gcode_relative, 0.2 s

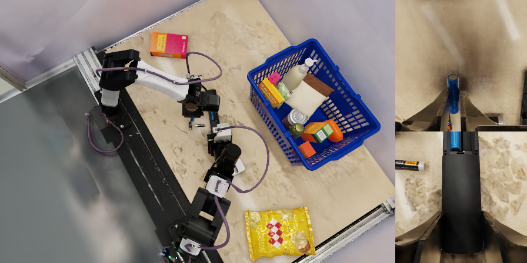R 302 -10 19, 34 81 -48, 92 -39 0, 38. L 265 120 16, 11 22 -97, 86 -51 -1, 9. Camera 104 -206 1184, 12 21 -97, 86 -51 -1

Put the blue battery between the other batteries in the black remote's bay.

T1 G91 G1 X0.0 Y0.0 Z0.0 A0.0 B0.0 C0.0 S0.0
T2 G91 G1 X1.5 Y-0.5 Z20.5 A-0.2 B0.2 C0.1 S0.0
